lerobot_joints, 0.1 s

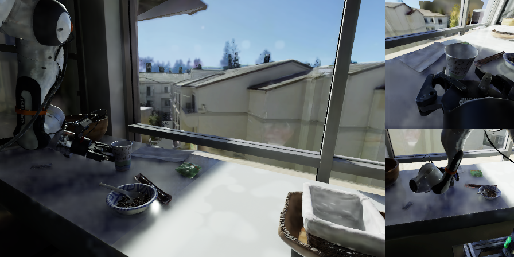R joints 23 43 23 -111 -91 96 -30, 562 229 62, 65 -67 -36, -72 -70 1, 87. Camera 5 -468 374, 84 49 -22, 51 -86 2
{"j1.pos": 23.0, "j2.pos": 43.1, "j3.pos": 22.9, "j4.pos": -111.2, "j5.pos": -91.1, "j6.pos": 96.0, "j7.pos": -29.6, "grip.pos": 100}

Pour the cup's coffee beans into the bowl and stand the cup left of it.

{"j1.pos": 25.6, "j2.pos": 38.5, "j3.pos": 25.7, "j4.pos": -114.0, "j5.pos": -87.0, "j6.pos": 91.9, "j7.pos": -29.9, "grip.pos": 100}
